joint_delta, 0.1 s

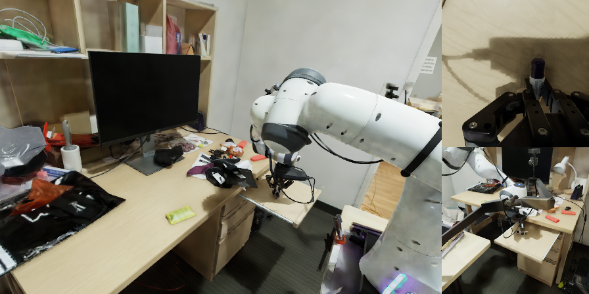R joints 14 77 -52 -108 92 133 -33, 420 -389 -55, 4 -5 -100, 84 54 1, 18. Camera 178 585 590, 47 -78 -42, -83 -55 10

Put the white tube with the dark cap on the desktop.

R510492491488499509504482
